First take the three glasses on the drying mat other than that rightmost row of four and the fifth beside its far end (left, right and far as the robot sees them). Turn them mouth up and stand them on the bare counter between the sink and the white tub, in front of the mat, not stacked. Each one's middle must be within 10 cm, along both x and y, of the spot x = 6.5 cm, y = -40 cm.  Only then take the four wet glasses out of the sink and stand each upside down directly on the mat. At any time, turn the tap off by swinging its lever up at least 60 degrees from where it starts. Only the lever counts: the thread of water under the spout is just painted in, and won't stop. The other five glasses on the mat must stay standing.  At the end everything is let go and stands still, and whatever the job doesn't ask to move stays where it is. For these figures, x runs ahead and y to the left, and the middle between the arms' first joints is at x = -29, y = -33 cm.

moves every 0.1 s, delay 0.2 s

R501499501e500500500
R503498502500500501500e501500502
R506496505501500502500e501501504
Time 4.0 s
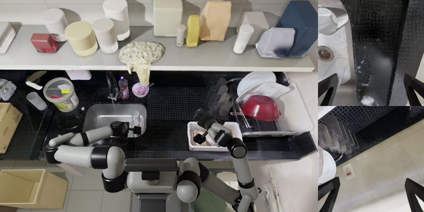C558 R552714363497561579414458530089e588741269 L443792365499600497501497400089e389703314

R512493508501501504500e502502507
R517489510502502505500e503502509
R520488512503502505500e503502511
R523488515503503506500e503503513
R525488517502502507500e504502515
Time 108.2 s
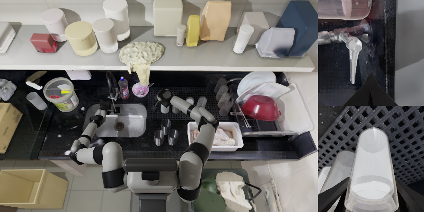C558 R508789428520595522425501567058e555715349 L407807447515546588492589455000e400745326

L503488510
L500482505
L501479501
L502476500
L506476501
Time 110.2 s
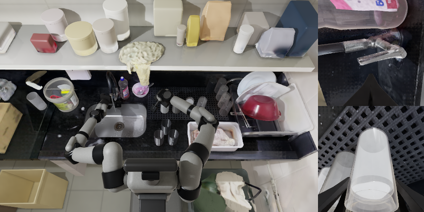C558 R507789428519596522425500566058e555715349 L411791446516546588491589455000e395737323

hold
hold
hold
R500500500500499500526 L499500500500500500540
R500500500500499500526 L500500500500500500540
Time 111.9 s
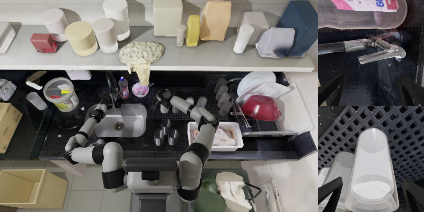C558 R506787427518596522425499566082e556712349 L411789444516545588492589456073e392734320

R494459492 L492489473
R494459493 L490489472
R496468495e499476497 L492492479
R498477497e497478497 L494495485
R500489499 L498498493
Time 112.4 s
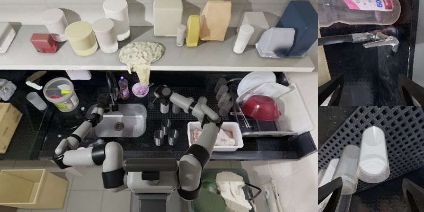C558 R503771423518596522425499566082e557706348 L408784433516545588492589456073e387727315

R501495501 L501501496
L500501499
L501501499
hold
L501501499
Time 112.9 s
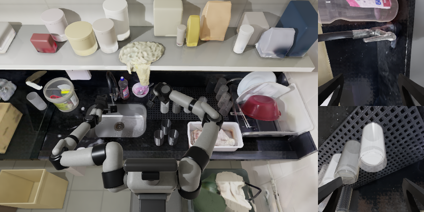C558 R503767423519595523425499566082e557701347 L407783432516545588492589456073e386724313

L501501499
hold
hold
hold
hold
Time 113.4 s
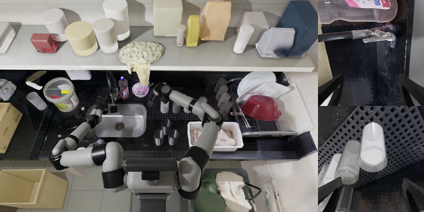C558 R503767423519595523425499566082e557701347 L408784432516545588492589455073e386724313

hold
hold
hold
hold
hold
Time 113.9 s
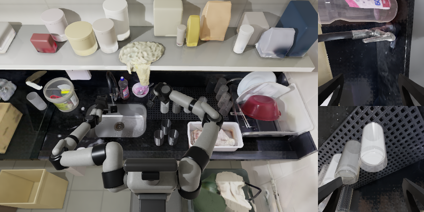C558 R503767423519595523425499566082e557701347 L408784432516545588492589456073e386724313

hold
hold
hold
hold
hold
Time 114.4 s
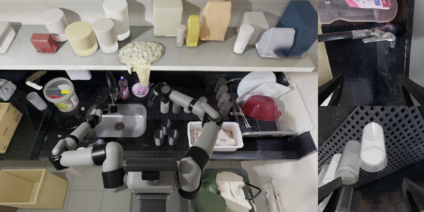C558 R503767423519595523425499566082e557701347 L408784432516545588492589456073e386724313

done
